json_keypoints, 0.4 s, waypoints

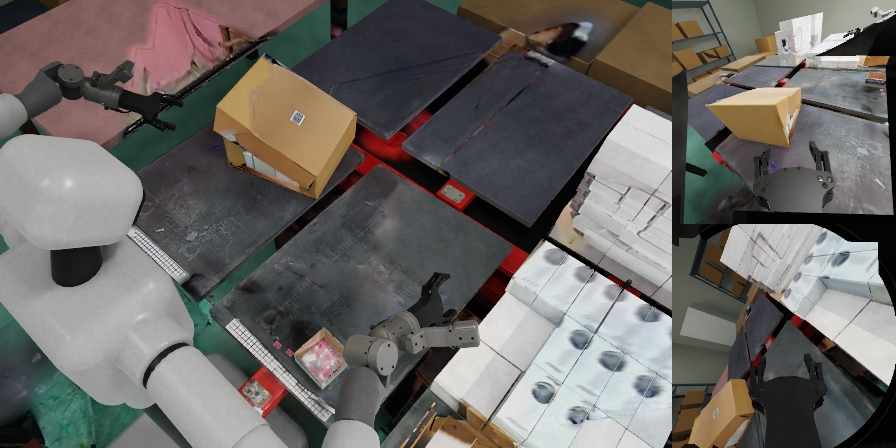R 486 -395 207, 92 -7 -38, -34 -60 -73, 72. L 447 436 206, 57 -74 -35, -81 -58 -10, 72. Camera -46 -560 1176, 43 38 -82, 67 -75 0
{"right": {"points": [374.9, -386.1, 252.1, 501.4, -367.3, 240.0, 469.8, -422.0, 173.3]}, "left": {"points": [378.4, 525.1, 248.6, 410.1, 409.8, 201.6, 484.2, 462.8, 210.8]}}

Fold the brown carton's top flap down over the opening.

{"done": true}
